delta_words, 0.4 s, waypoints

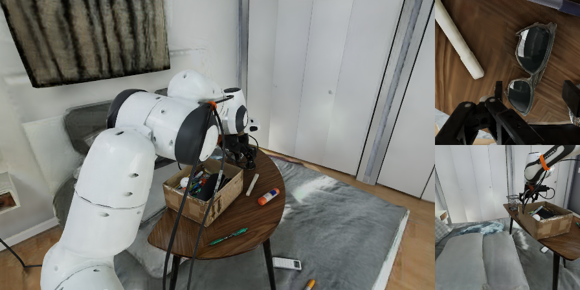R 92 536 879, 14 98 15, -71 0 71, 69. Camera 590, -2 45 89, 100 5 0

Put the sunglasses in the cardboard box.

R right 1 down 39 away 2 cw 1 open 1
